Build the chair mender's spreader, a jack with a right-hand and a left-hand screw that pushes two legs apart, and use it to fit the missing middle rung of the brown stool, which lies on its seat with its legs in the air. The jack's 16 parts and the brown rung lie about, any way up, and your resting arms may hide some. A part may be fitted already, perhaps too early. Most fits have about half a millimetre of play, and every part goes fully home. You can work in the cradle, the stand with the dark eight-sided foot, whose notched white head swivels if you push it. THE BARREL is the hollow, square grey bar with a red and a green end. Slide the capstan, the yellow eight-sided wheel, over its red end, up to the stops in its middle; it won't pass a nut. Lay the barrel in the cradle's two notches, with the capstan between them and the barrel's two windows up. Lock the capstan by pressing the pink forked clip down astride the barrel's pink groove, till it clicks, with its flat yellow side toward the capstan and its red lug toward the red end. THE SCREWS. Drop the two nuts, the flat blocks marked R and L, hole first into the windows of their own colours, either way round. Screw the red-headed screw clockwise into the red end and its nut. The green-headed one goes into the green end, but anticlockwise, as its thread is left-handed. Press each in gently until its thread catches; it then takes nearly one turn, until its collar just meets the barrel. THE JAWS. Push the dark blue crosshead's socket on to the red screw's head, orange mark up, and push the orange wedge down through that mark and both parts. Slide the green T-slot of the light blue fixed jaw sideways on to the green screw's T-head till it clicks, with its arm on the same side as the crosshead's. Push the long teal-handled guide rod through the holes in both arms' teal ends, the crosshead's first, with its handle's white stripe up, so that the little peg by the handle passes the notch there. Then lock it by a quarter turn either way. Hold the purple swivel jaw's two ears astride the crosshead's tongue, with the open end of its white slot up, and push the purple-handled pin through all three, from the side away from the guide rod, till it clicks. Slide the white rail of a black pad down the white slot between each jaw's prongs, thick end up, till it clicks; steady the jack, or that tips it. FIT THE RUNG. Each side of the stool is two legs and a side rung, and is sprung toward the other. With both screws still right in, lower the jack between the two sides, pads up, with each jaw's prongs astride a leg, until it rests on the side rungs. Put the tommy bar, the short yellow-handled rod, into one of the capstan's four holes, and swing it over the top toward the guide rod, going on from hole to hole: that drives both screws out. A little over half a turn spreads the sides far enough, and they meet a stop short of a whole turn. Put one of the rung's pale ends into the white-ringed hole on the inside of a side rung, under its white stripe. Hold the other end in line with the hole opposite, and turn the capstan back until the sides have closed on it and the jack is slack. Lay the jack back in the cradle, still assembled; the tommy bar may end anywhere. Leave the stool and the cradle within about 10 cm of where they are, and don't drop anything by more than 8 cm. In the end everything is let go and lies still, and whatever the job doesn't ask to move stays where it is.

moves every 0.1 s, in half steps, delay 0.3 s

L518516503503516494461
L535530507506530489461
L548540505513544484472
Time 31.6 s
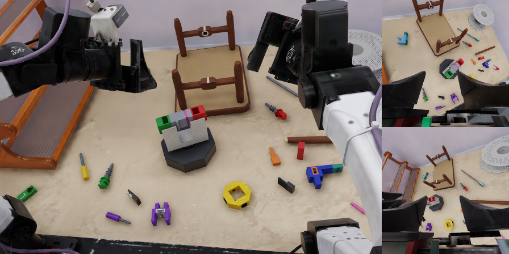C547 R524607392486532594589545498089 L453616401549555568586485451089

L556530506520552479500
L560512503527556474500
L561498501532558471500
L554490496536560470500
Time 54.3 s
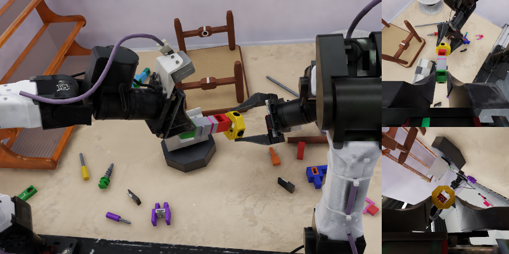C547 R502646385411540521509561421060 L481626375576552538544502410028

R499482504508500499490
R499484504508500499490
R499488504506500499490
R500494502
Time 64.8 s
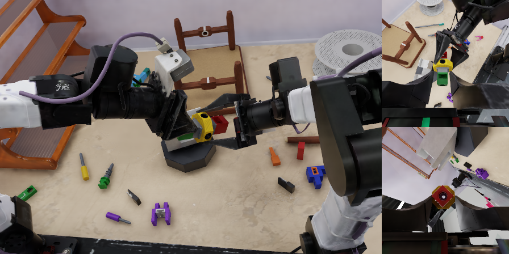C547 R485636377411539523508564423060 L481626376576552539544502410045

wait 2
L500482498
L500464498
L502446500
L506424501
L486422487494506489500
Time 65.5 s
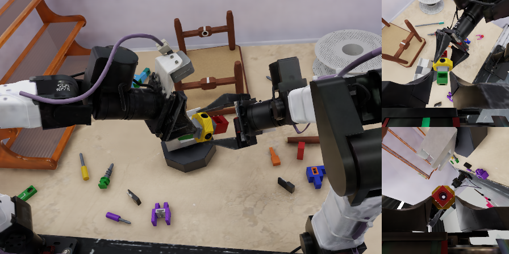C547 R485636377411539523508564423060 L480626375576553538544502410045

L459438470486510485500
L444458461482512487500
L438474450476516485500
L438494440472518489500
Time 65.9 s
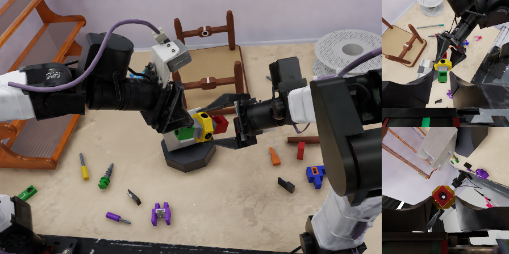C547 R485636378411539523508564424060 L479619374576553537543501410045

L446510437471520493500
R486488522502506488490 L466510453476516496500
R473474546504510476490 L489506470482512497500
R467466559505514472490 L503508484488506500500
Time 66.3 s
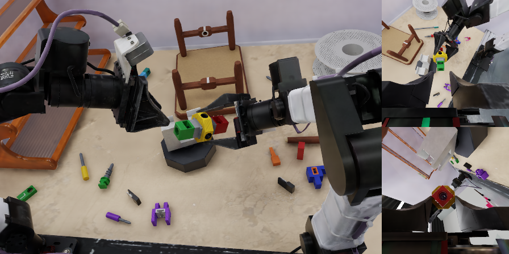C547 R485636378411539523508564424060 L469613368583548529538491408045

R460464562506518469490 L506514491489504502500
R466482553500522467490 L505512495491502502500
R471494546496524469490 L507512497491502502500
R481498537495522475490 L506512499493500503500
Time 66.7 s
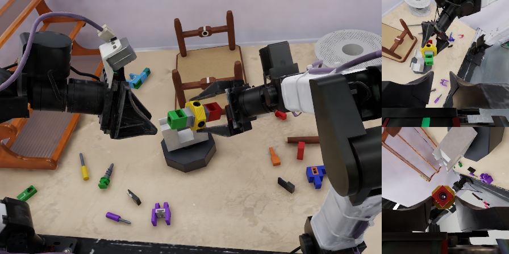C547 R482631384415544528512569429060 L465612364585547523533486407045

R486504534496524477490 L504510501
R486510530497522481490
R485512528501520484490
R485508528503518486490
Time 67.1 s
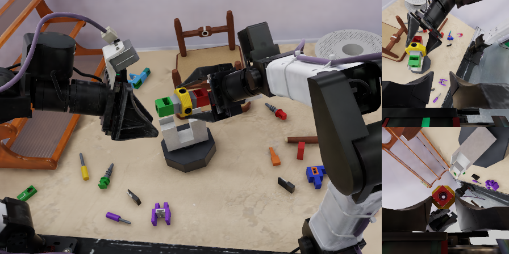C547 R477628390423553535515569430060 L466614364585549520532483407045

R487502528504516489490
R486494530506516489490
R486490530508514491490
R486490530510514492490
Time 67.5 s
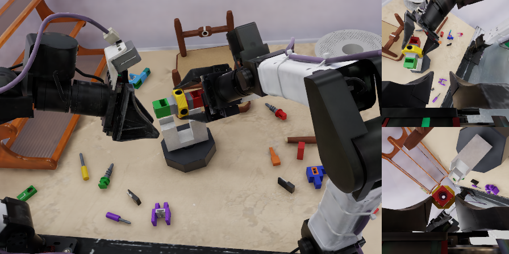C547 R475631392430559539517567428060 L466614363585549520532482407045

R489490524507512495490
R492488521507510497490
R493484517506508499490
R493480515506506501490
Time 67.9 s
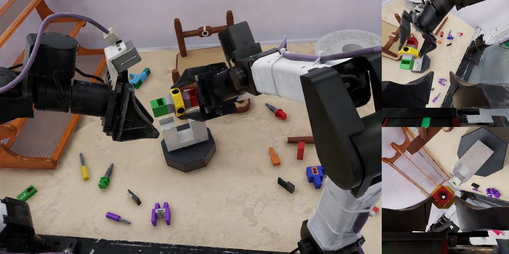C547 R473632395434562543517568428060 L466614363585549520532482407045

R491480515506506501490
R492480513506504501490
R492482511506504501490
R497490508
